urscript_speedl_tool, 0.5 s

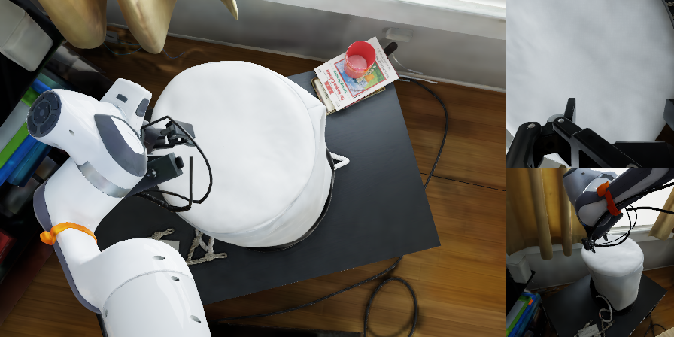R -153 1158 216, 41 91 1, -88 39 -28, 88. Camera 1683, 0 99 16, 100 0 0

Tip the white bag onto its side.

speedl(in_tool([-0.125, 0.084, -0.020, 1.01, -0.40, 0.07]), a=5)
rq_move(1)
